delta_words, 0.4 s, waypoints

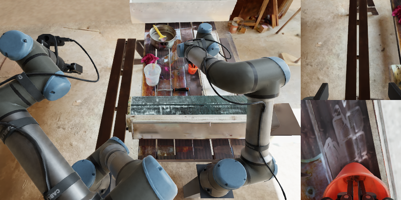R 301 939 853, 0 100 0, 97 0 -25, 10. L -345 581 496, 0 88 48, 100 0 0, 87. Camera 997, 0 85 52, 100 0 0

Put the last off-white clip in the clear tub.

R right 11 up 51 near 1 cw 9 open 1 L open 1
